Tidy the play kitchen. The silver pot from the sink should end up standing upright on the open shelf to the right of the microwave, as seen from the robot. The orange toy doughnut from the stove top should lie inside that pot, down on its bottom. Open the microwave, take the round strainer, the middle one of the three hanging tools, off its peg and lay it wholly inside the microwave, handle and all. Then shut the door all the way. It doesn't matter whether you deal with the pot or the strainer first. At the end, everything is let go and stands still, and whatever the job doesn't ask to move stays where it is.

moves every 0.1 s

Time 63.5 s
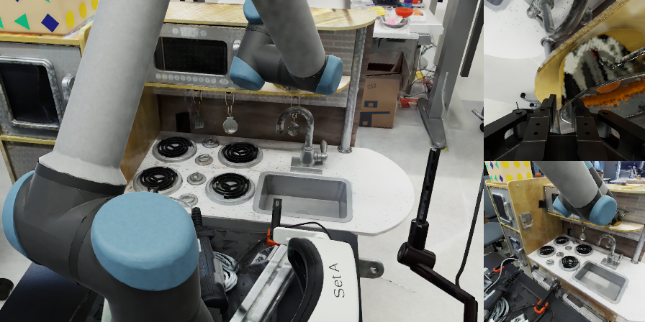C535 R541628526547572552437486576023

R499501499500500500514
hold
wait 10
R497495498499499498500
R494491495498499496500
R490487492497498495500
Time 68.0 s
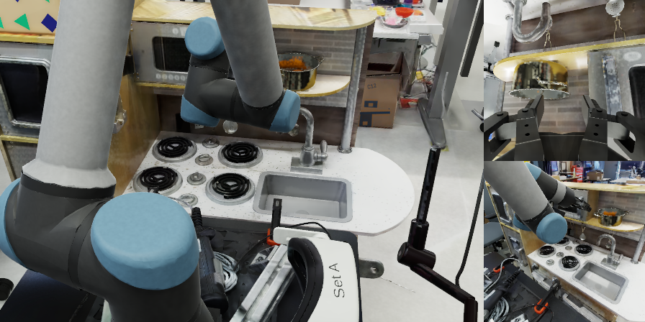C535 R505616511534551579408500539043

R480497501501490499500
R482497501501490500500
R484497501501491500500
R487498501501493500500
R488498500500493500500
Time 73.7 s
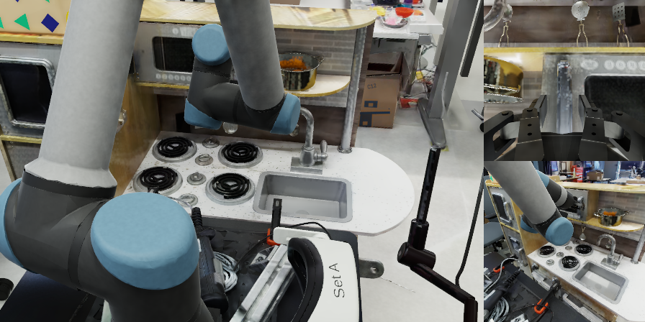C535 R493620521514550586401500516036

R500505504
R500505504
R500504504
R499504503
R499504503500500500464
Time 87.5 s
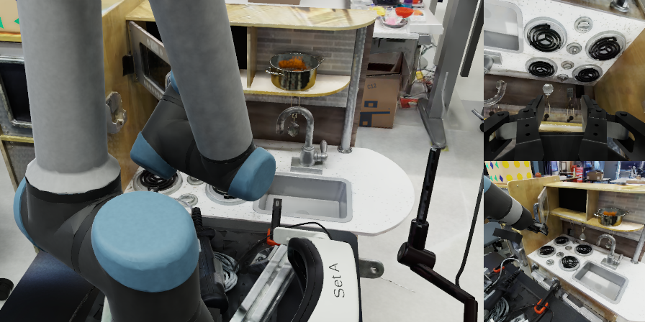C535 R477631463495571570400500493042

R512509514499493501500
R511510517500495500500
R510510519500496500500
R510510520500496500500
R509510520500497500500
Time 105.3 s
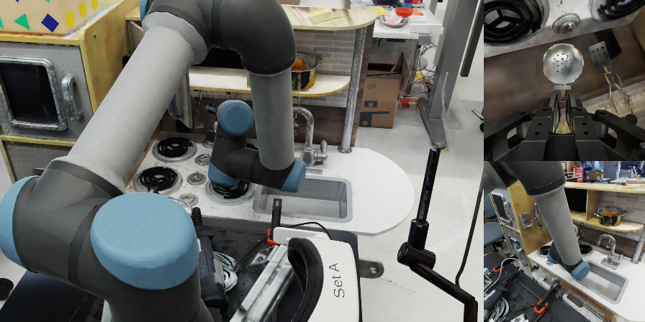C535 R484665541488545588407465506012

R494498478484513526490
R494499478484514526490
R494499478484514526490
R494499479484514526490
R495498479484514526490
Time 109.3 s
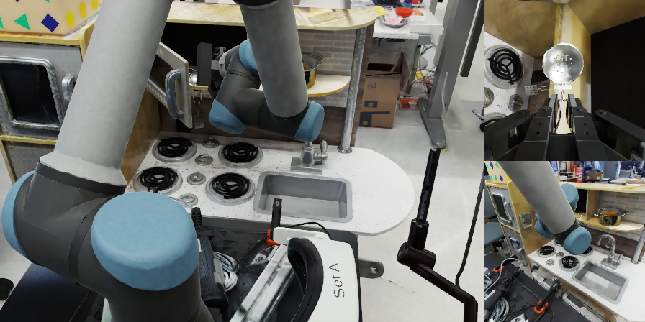C535 R474631525459552575503418558012

R499498524499503496490
R499499524498503496490
R499501524498503496490
R499502523498502497490
R499504522498502497490
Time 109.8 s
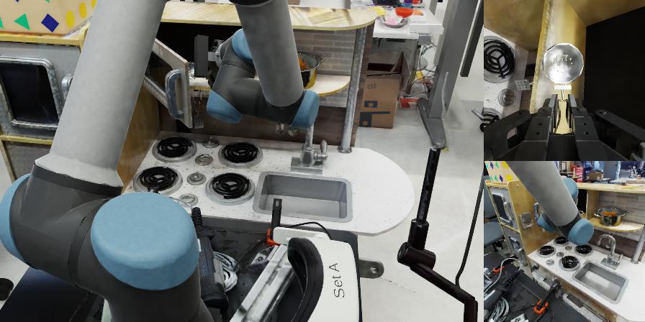C535 R474630532464554576501419558012

R499504520498502497490
R499505518498502497490
R499505516498502498490
R499505515
R499505513499501498490
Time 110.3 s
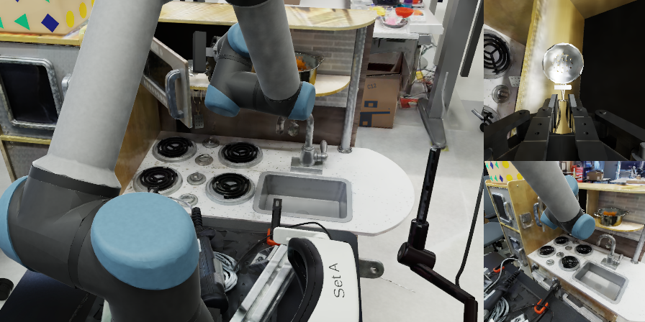C535 R474630538467556576500420559012

R499505512
R499505510
R498506509
R498506508
R498507507
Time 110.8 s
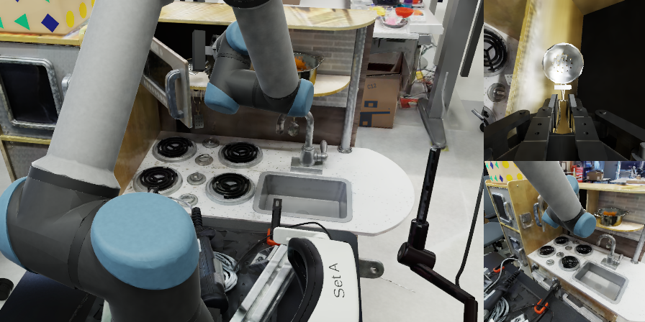C535 R474630540468556576499419559012

R498507506
R498507506
R498507505
R498507505
R498507505
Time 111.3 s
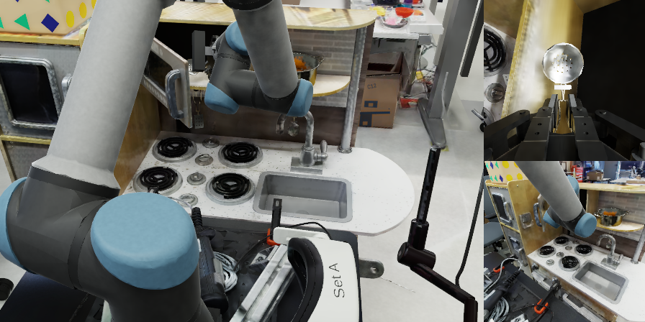C535 R474631542468556576499419559012

R498506505
R498506504
R498506504
R498506504
R498506504
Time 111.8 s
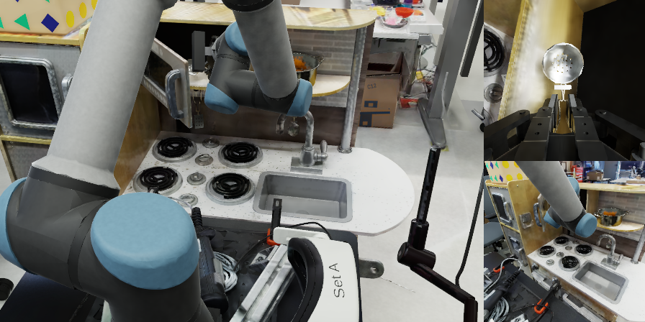C535 R473632543468556576499419559012

R498506504
R498506503
R498506503
R498506503
R498506503
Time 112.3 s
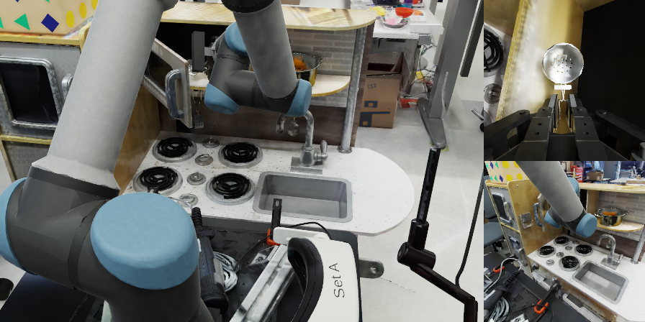C535 R473632544468556576499419559012

R499505503
R499505502499501500514
R499505502499501500511
R499505501499501500511
R499504501499500500511
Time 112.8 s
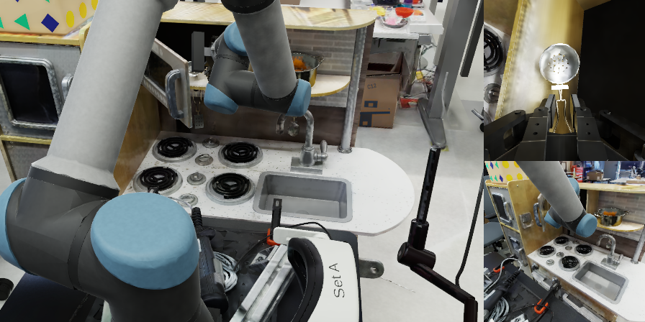C535 R473633544468557576499420560021

R499504501499500500505
R499503500
hold
hold
hold
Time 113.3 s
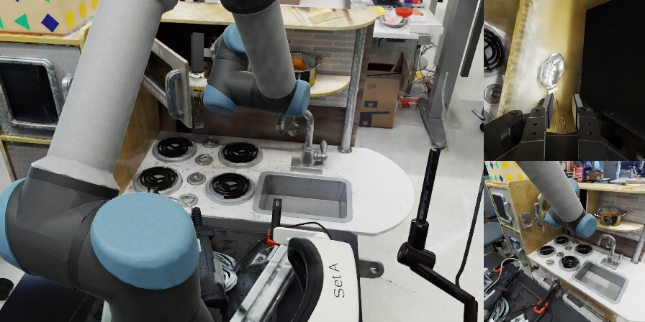C535 R473634545468557576499420560023

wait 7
R502497495
R504495490
R506492485
R508490482
R509489480
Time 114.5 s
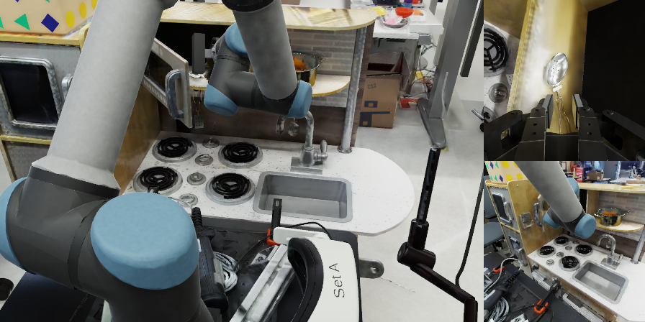C535 R474633541468558575499420561023

R509488479
R509488479
R509489481
R508490480
R507491479500499499500
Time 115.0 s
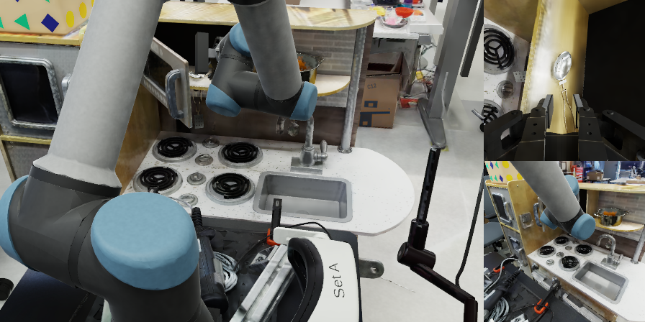C535 R476631535468558575499420561023

R507492478499499498500
R506493477
R506494477499499498500
R506494476499499498500
R506494476499499498500
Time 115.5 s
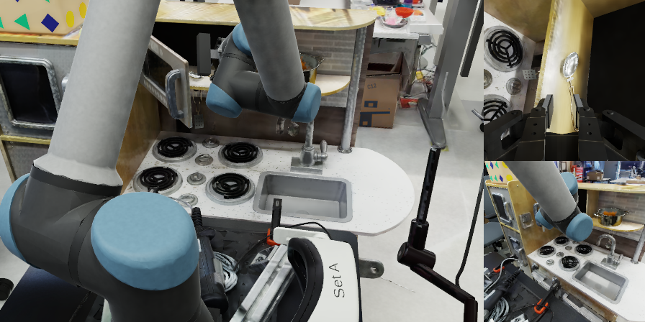C535 R478629528468559574497421562023

R506494478499499498500
R506495478499498498506
R505495478499498498506
R505496477498498497506
R505496477498498497506
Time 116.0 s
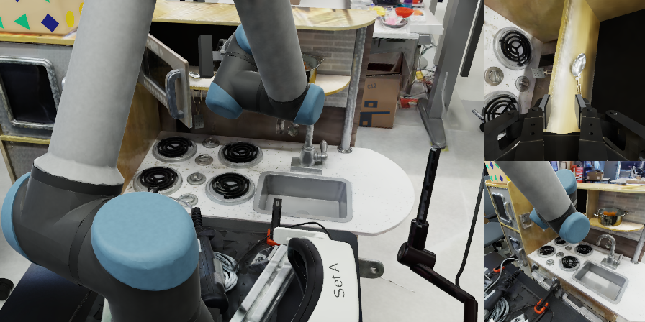C535 R479628522468561573494422563029

R505496476498499497500
R506496476499499497500
R506496476499499497500
R506496477
R505496477499499498500
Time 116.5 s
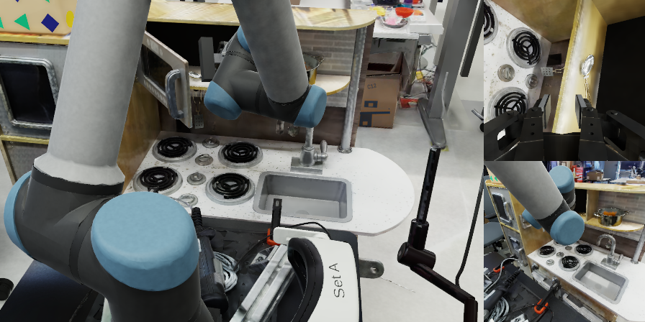C535 R481627514469563571491423564029

R505496477498498498500
R505496477498498498500
R505496476498498498500
R505496476499498497500
R505496476499498497500
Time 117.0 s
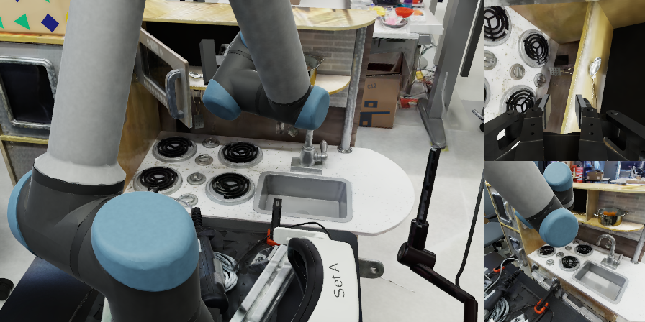C535 R482627507469565569488425565029

R505496476499499497500
R505496478
R505496478499499498505
R505496477499499498505
R504496477499499498505
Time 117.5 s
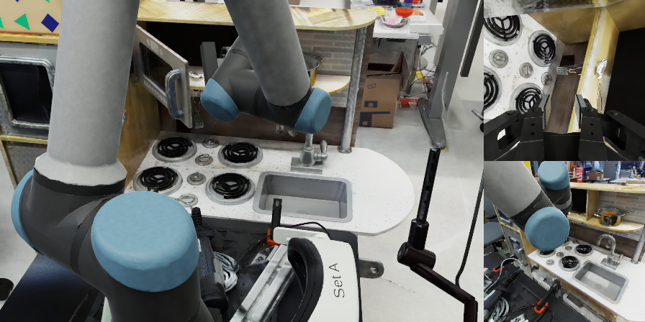C535 R484626500470567568485426566031

R504496476499499498505
R504496476499500497500
R504496475
R504496475499500497500
R504496477
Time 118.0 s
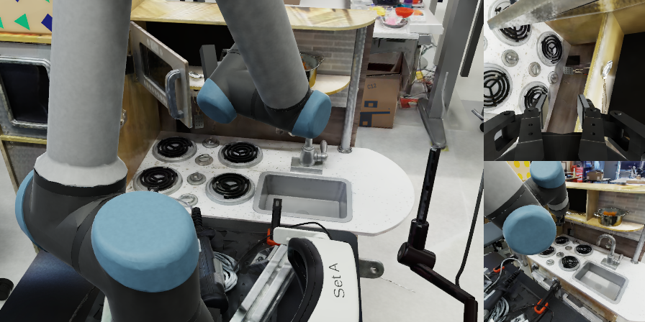C535 R485625493471568567483427566034

R501497478500502498500
R499497478501504498500
R497497478502506498500
R496496477503507498500
R495496477503508497500
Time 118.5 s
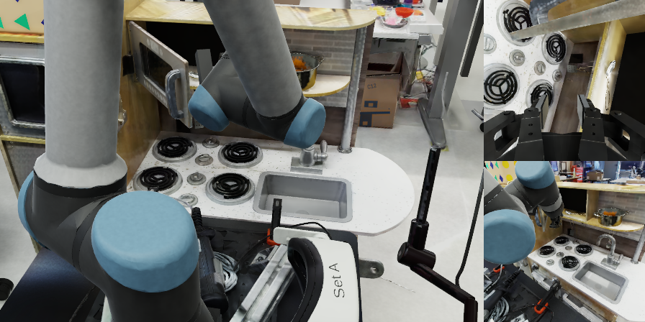C535 R484625486475568569484427566034

R495496477504509497500
R496497481503508498500
R494497482504509498500
R492497482505511499500
R490496482506513499500
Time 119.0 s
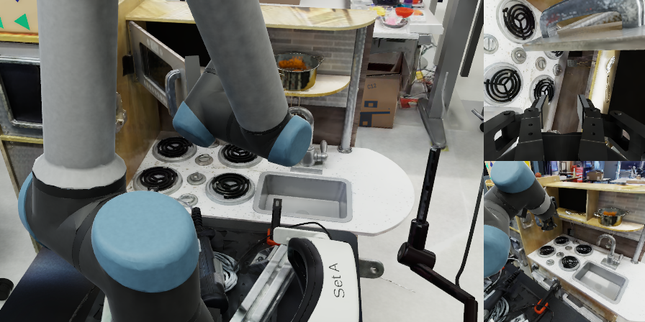C535 R482624480483565574489424565034

R488496482507514499500
R487497481507515498500
R486497481507515498500
R486498481507515499500
R486498482507515499500
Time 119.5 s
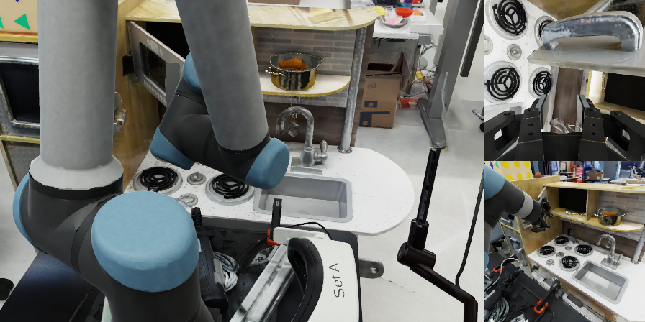C535 R478623475495560580497420560034

R486498482507515499505
R486498482507515499505
R486498482507515499505
R486498482507515499505
R486498482507515499500
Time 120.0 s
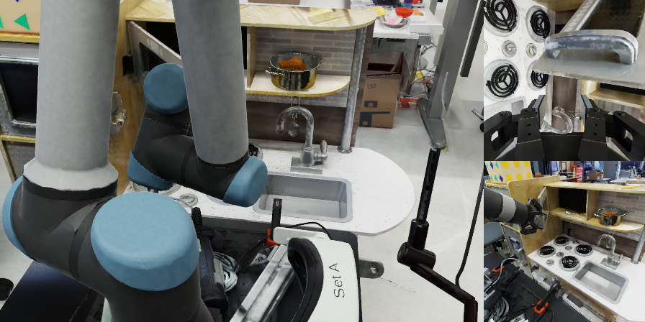C535 R474622470509554584505416554039

R486498482508515499500
R485497482508516499500
R486498483507515499500
R484498486507515499500
R482498488506515499500
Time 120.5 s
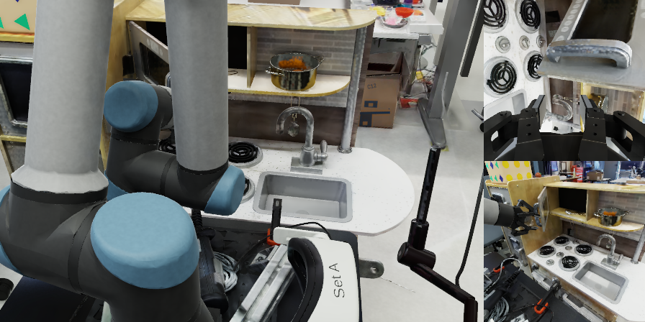C535 R470622465523548585511412546039

R480498490506516499500
R482498493505514499500
R482498498504513500500
R481498503503512500500
R480498507502511500500
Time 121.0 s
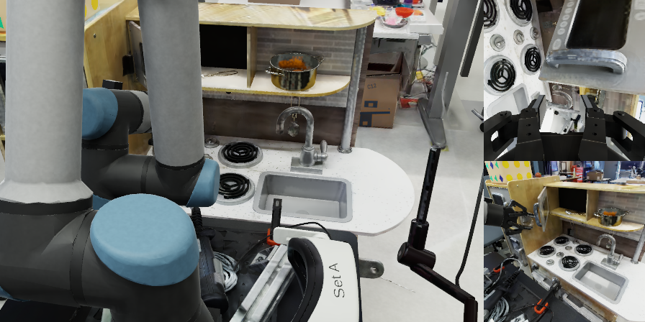C535 R464621463535544583517410540039

R479499509502511500500
R479499510502511500500
R480498510501510500500
R485499508501508500500
R486499507501507500500
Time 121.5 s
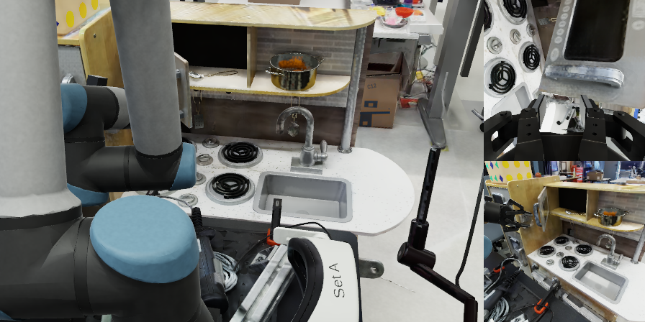C535 R458621465544543579521410537039

R488498507501506500500
R488498508501506500500
R488499508500505500500
R489499508500505500500
R490499507500505500500
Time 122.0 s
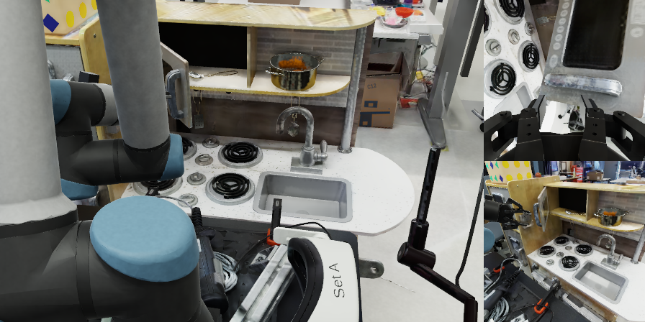C535 R455621467548543576523410536039

R491499507500504500500
R491498506501504500500
R492498506501504500500
R493498505501503500500
R493499505501503500500
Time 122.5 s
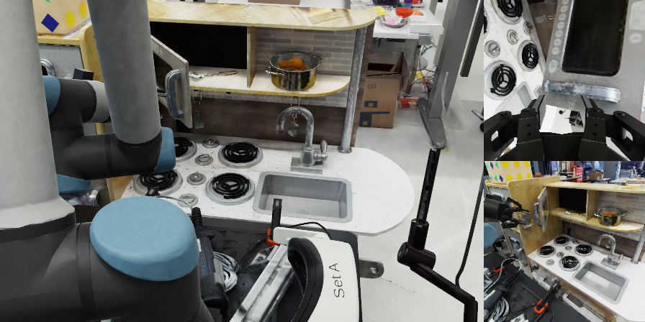C535 R453621469551542575524409535039

R494500504
R494500504500503500500
R495500503
R496500503
R496500503
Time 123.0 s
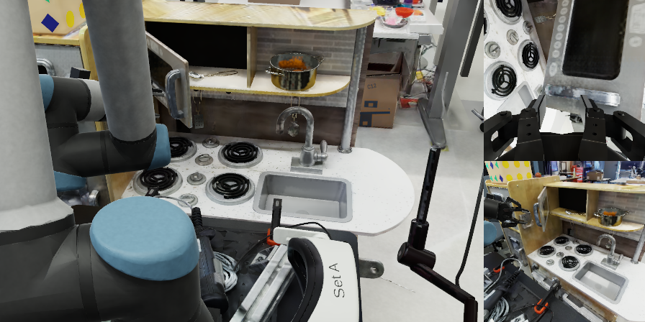C535 R451621470553543573525409535039

R496499503501502500500
R496499503
R496499503
R496499503500502500500
R496500503
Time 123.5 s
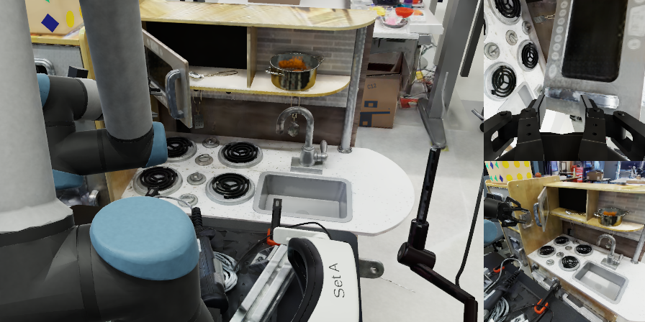C535 R450621470554542573525409534039

R496500503500502500500
R496499503
R497499503501502501500
R497499503
R498499502
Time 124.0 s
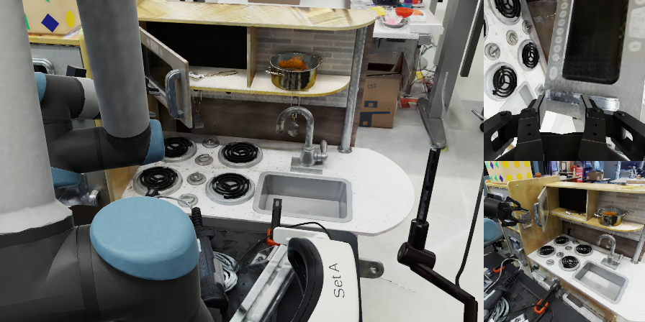C535 R449621471555542572526409534039

R499499502
hold
hold
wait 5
R505500502
R510500506
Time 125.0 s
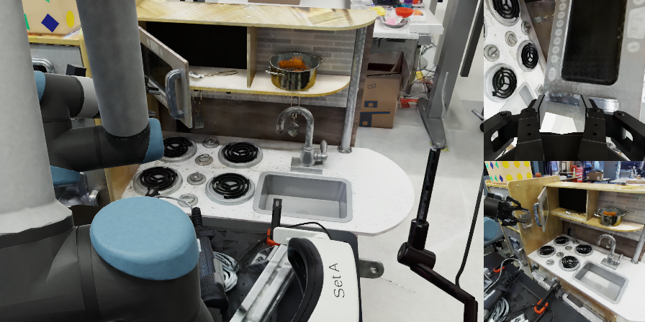C535 R449621472556542572527409533039

R512500507
R516500509499498499500
R518500510499497499500
R520501510499496499500
R517501508499497500500
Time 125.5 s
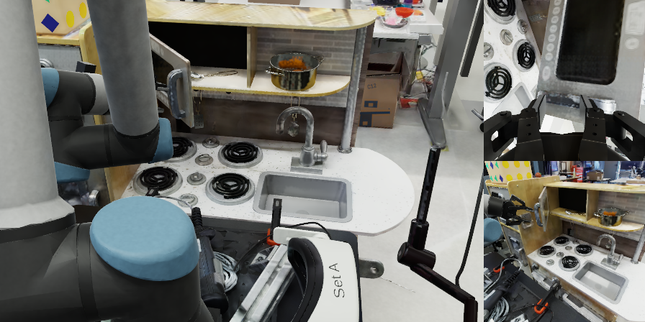C535 R454620474554542573526409533039

R518502508500496500500
R518502509500496500500
R520502510500495500500
R521503511499494500500
R521503511499494500500
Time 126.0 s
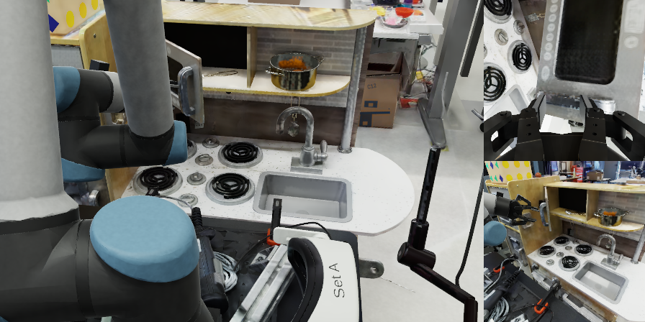C535 R459620478551542575524409534039

R522503511499494500500
R521503511499494500500
R521502512499494499500
R520502512499494499500
R520502513499494499500
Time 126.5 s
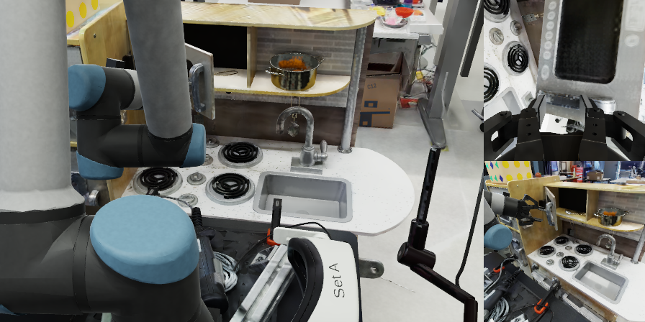C535 R465620481546542578522409536039

R520502514500494500500
R520503514500494500500
R520503514500494500500
R520502515500494500500
R516502512499495500500
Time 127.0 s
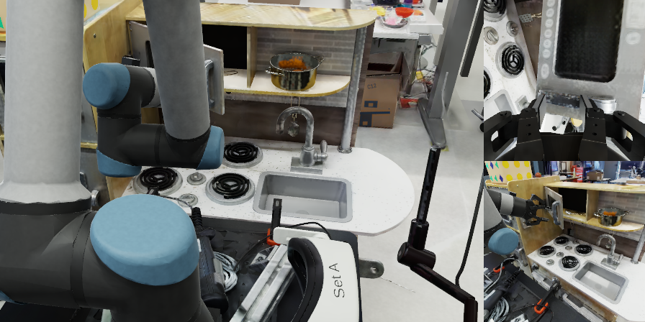C535 R471620486541542581520409537039

R515502513499495500500
R515502514499495500500
R516501515500494500500
R517501517500494500500
R517502517500494500500
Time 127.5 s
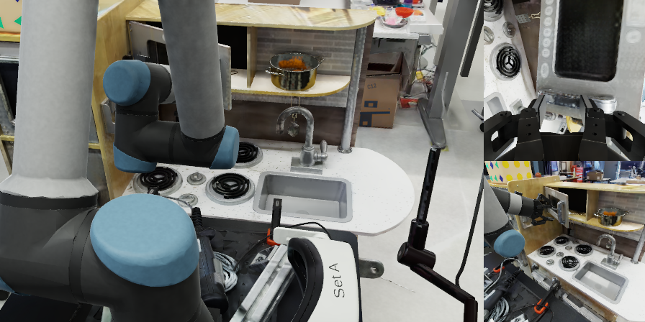C535 R475620490537542583518409538039

R517502518500494500500
R517502518500494500500
R514502515499495500500
R514502515499495499500
R513502516499495499500
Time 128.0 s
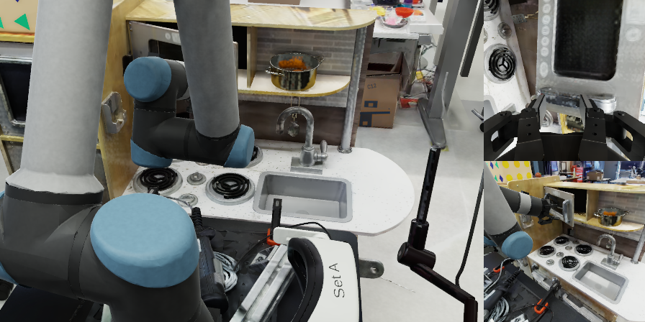C535 R480620495532542585515409539039

R514502517499494500500
R514502519500494500500
R514502520500494500500
R514502520500494500500
R514502520500494500500
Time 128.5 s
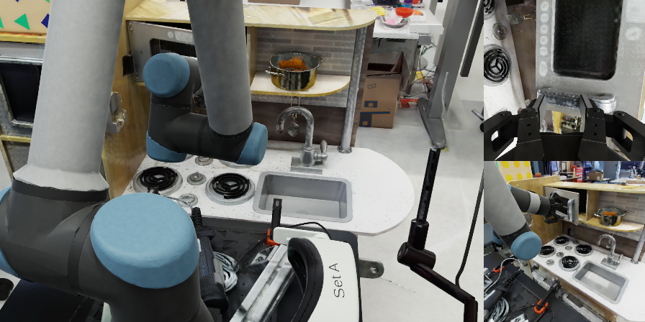C535 R483620501527542587513409540039

R512502516499495500500
R511502516499495500500
R510502515499495500500
R509502515500495500500
R509503515500495500500
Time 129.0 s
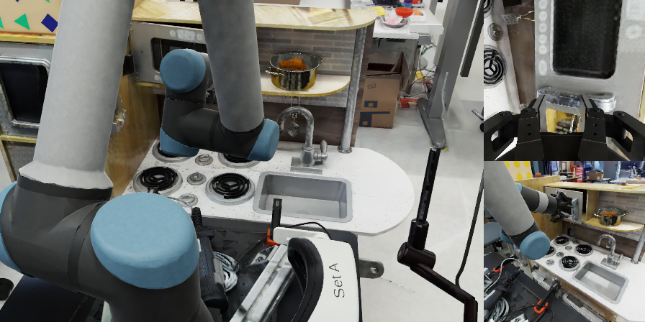C535 R487620506522542588511409541039

R508503514500496500500
R507503513500496500500
R507503512499497500500
R506502511499497500500
R506502510
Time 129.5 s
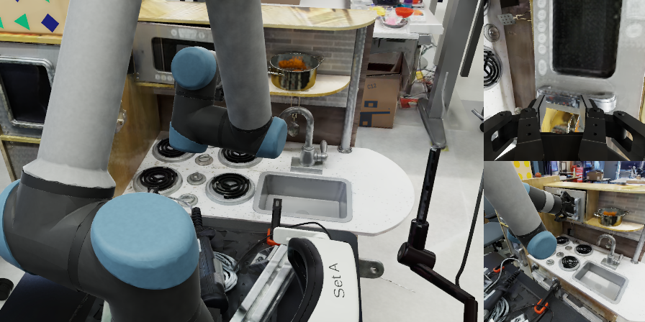C535 R488620510519542589509409541039

R505502509499497500500
R505502508
R504503506
R503503505
R503503505
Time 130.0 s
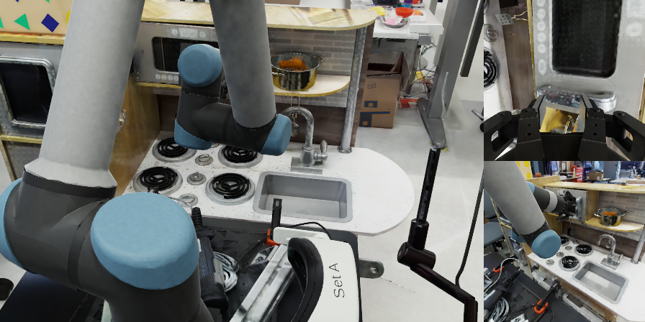C535 R489620512517542589508409541039

R503503505500499500500
R503502505
R503502504
R502502504
R502502504500499500500
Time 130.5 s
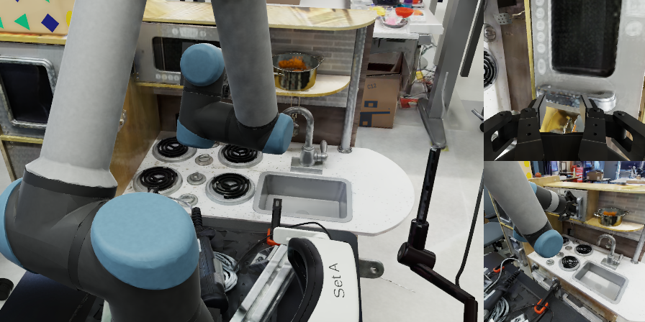C535 R490620514517542589508409541039

R502503504
R502503504
R502503504499498500500
R502503504
R503503503
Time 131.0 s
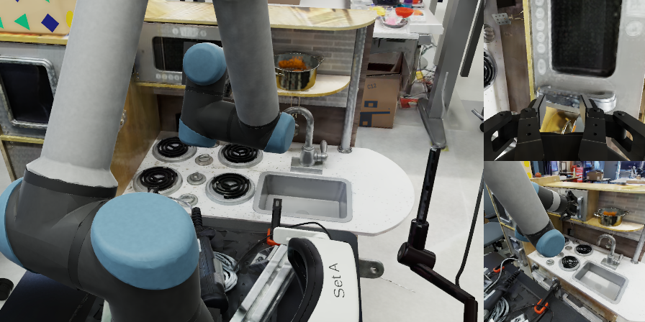C535 R490620515515542589508409541039

R503502503
R503502503
R502502503
R502502502
R502503501
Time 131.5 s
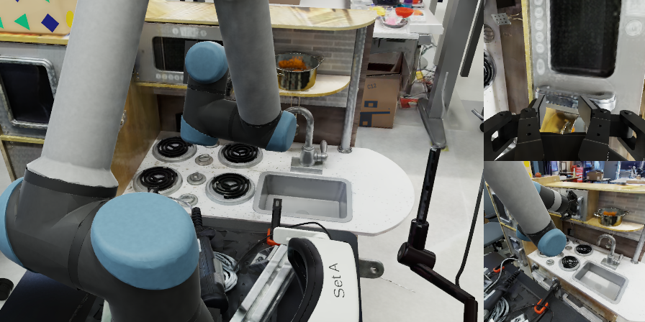C535 R491620516515542589507409542039

R502503501
R501503500
R501503500
R501502500
hold
hold
